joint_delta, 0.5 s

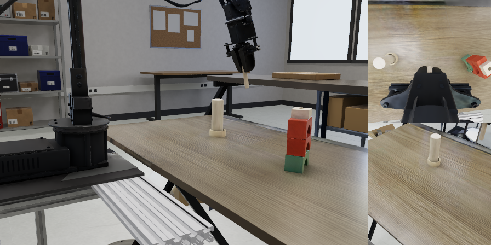R joints -8 -2 10 -3 65 -7, 331 -58 172, 27 -11 -96, -4 -99 11, 7. Camera -142 -599 186, 50 84 -19, 86 -51 0

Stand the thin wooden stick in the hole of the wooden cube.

R357508468524484430493
